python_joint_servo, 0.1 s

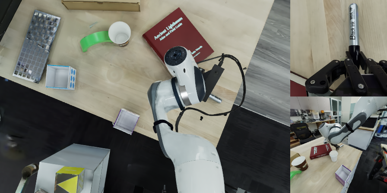R joints 25 56 -11 -73 -13 114 -47, 669 115 27, -13 -44 -89, -95 31 -2, 22. Camera 552 320 1026, 4 1 -100, 21 -98 0
arm.servo_j([0.439, 0.969, -0.198, -1.282, -0.218, 1.981, -0.826])
arm.gripper.move(0.022)

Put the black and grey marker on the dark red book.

arm.servo_j([0.417, 0.988, -0.176, -1.252, -0.213, 1.973, -0.848])
arm.gripper.move(0.000)
